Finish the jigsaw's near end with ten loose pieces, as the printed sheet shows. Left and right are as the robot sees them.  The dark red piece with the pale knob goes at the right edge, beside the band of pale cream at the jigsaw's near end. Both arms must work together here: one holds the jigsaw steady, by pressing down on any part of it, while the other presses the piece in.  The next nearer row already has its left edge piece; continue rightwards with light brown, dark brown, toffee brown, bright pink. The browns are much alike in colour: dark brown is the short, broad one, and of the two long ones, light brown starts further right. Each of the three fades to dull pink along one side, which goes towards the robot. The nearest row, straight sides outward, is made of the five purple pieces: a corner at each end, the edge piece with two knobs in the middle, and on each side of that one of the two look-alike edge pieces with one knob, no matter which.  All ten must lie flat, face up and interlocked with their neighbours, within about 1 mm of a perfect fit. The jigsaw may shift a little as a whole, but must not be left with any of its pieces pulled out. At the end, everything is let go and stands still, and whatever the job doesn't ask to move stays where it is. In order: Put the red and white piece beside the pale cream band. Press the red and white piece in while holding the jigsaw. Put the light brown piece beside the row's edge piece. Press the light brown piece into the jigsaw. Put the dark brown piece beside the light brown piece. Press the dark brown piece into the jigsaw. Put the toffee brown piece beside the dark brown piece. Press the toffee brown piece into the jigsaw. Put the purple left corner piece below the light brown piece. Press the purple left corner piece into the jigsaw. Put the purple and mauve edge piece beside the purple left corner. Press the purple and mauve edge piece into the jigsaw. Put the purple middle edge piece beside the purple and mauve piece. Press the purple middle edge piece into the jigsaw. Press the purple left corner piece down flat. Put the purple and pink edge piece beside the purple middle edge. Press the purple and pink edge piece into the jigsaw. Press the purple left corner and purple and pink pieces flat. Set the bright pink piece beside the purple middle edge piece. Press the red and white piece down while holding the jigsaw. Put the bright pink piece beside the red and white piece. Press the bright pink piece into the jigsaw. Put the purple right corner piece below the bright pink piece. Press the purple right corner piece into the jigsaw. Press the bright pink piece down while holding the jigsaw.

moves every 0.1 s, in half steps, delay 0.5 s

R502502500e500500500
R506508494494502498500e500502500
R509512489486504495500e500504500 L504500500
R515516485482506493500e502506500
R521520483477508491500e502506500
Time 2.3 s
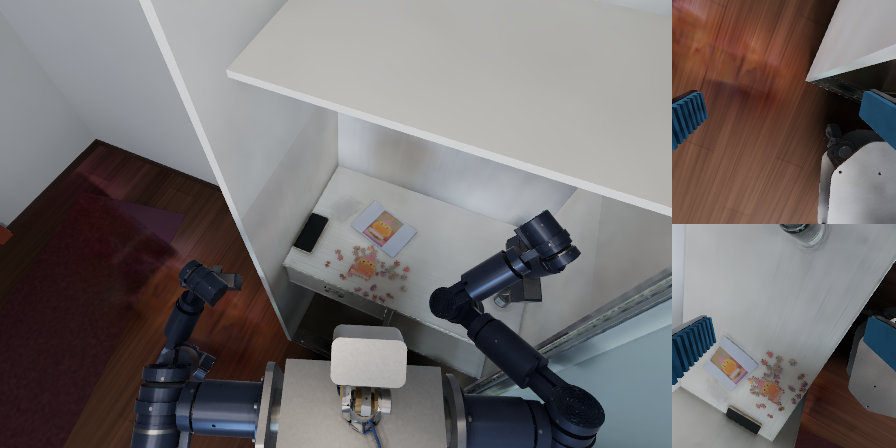C559 R613758360501596530496530405092e565731330 L405807374499597526600502497092e384785316

R527520480471508486500e502506500
R533518478467506482500e500508500
R539516478467506478500e502510500
R543510479464506472500e500512498
R547502481462504466500e500512498
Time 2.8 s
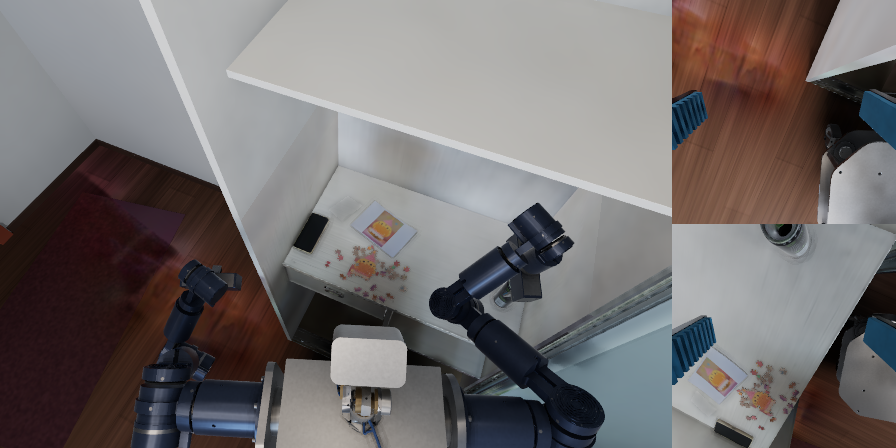C559 R616760359507598520495520402092e565732330 L405807374499597526600502497092e384785316

R547494489462500462500e502512498
R550486499463496458500e502512498
R549478513463490456500e502512498
R544470529465486452500e504512500
R537466546467480450500e502512498
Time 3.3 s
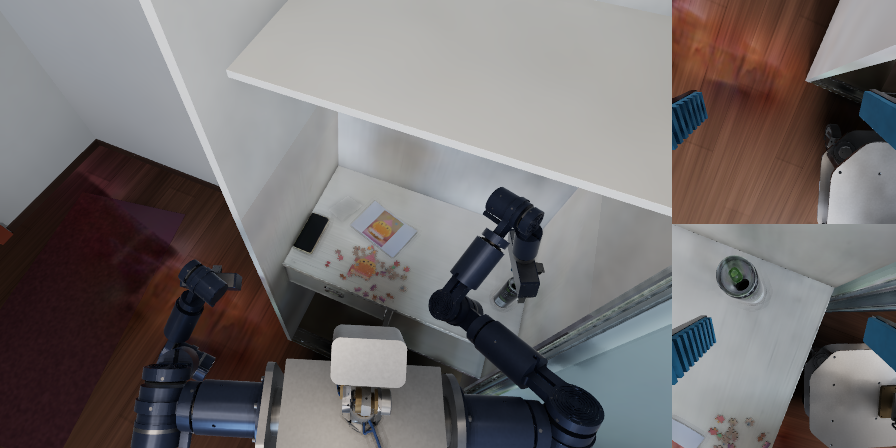C559 R626763354529595488491490401092e565734330 L405807374499597526600502497092e384785316

R528464564469474450500e502512498
R513466583473468450500e502514498
R494474601477462451500e502516496
R477480614479456453500e500516496
R456492623479450457500e500514496
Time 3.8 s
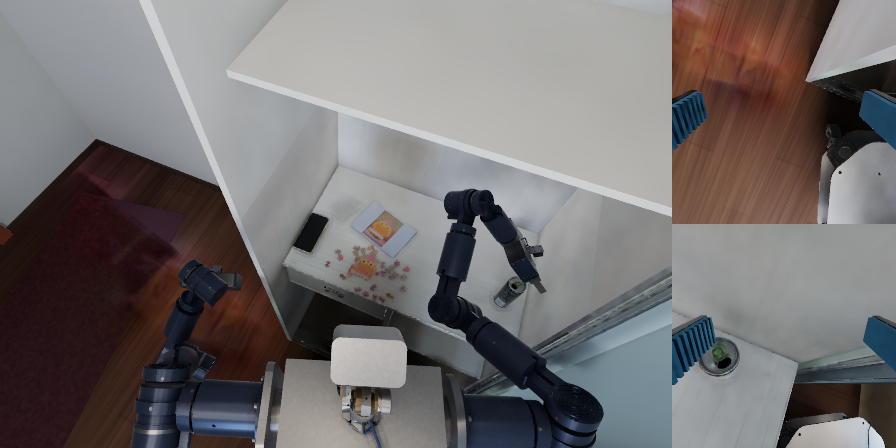C559 R639757359567565466490462408092e565737329 L405807374499597526600502497092e384785317

R434510626482446463500e500514496
R414522626484444469500e502514496
R397534619486444475500e504512498
R382550606487442479500e502512498
R371560590487444483500e500516494
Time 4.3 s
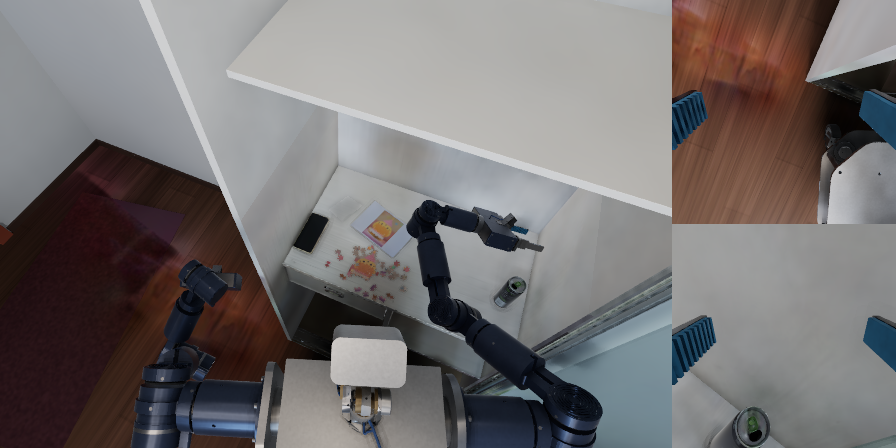C559 R637749387597520488500445416092e565740328 L405807374499597526600502497092e384785317

R368566573487448489500e500504500
R365568557488448493500e496508496
R370568538490452497500e500510498
R377566524490458499500e500512496
R391560513492464499500e500516496
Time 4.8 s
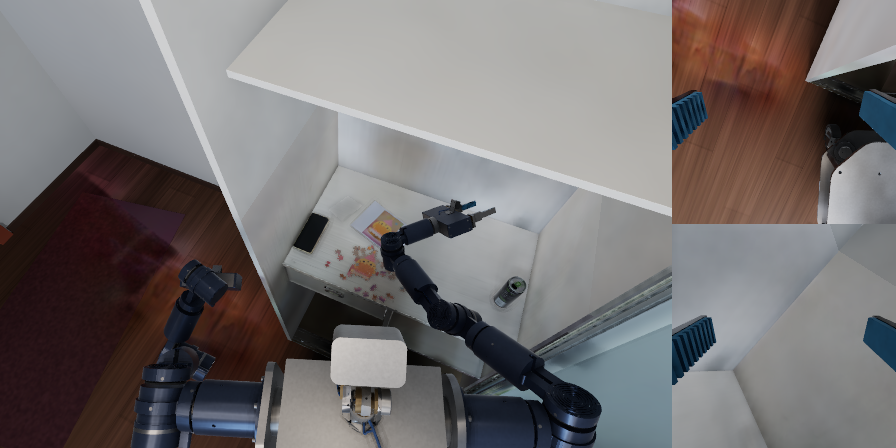C559 R609759419591497541528432433092e566744327 L405807374499597526600502497092e384785317

R406550504492468501500e502510500
R426540497494476502500e502502500
R444526496496484500500e498508496
R472516496498492500500e500504500
R494504498e502496502
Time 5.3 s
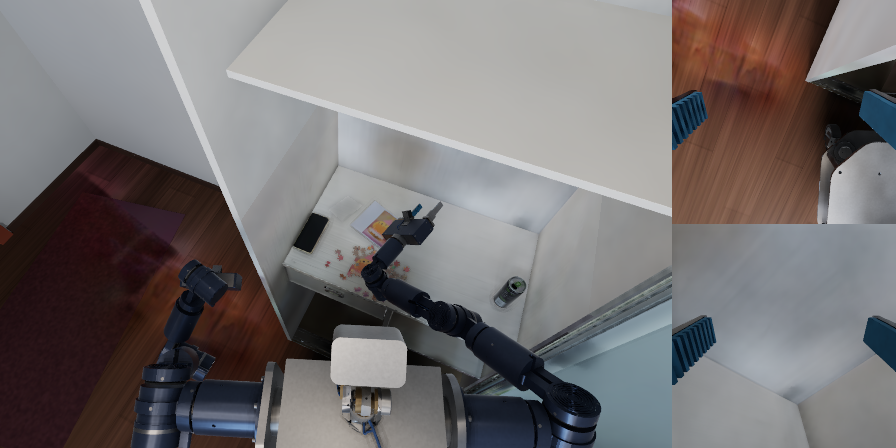C559 R573776432563498577549424458092e566746326 L405807374499597526600502497092e384785317

R504500500
R506498500
R506500500
R504500500
hold
